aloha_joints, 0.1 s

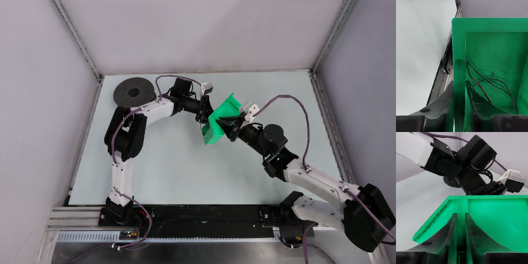R joints 39 59 29 37 -11 3, 265 -54 282, 65 76 12, 76 -65 -2, 10. L joints -27 123 87 -8 69 -42, 334 -49 167, -20 -95 -23, -15 -21 97, 12. Camera -183 -6 965, 51 4 -86, 0 -100 -4
[-0.475, 2.141, 1.514, -0.137, 1.205, -0.736, 0.13, 0.675, 1.028, 0.505, 0.644, -0.193, 0.046, 0.11]

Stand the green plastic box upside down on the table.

[-0.475, 2.148, 1.529, -0.161, 1.212, -0.719, 0.45, 0.673, 1.026, 0.505, 0.641, -0.196, 0.043, 0.00]
